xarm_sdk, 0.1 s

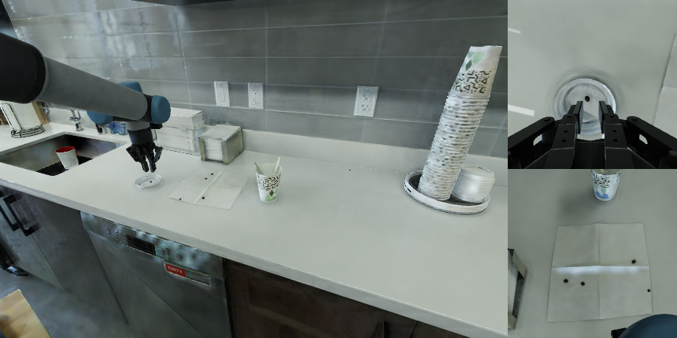R 615 242 68, 0 0 -100, 26 -97 0, 20. Camera 12 -457 488, 81 36 -47, 39 -92 -3
arm.set_servo_cartesian([615.1, 241.9, 68.0, 179.9, -0.1, 15.1])
arm.set_gripper_position(201)

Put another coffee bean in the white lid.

arm.set_servo_cartesian([688.8, 103.6, 47.1, 180.0, 0.0, 15.1])
arm.set_gripper_position(204)
